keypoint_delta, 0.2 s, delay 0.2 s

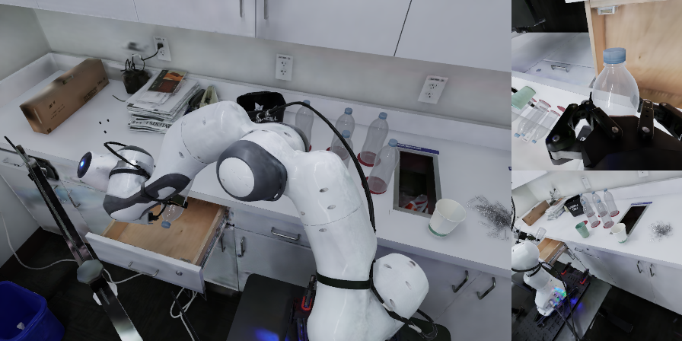R -255 835 688, 48 82 30, -86 36 37, 71. Camera 893, 0 70 71, 100 0 0

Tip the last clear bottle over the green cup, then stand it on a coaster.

R634474509520432532609418523
